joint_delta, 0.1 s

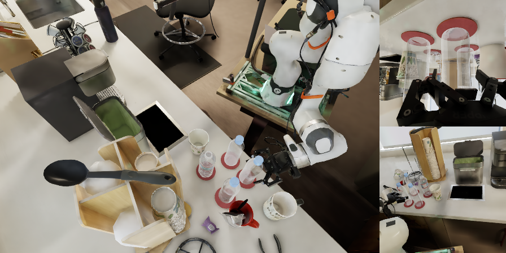R joints 17 17 12 -142 -95 118 155, 504 72 94, 62 -63 -48, 71 70 0, 88. Camera 878 29 923, -43 -29 -85, -56 83 0

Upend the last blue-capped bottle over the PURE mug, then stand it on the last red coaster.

R514462524477543487483501
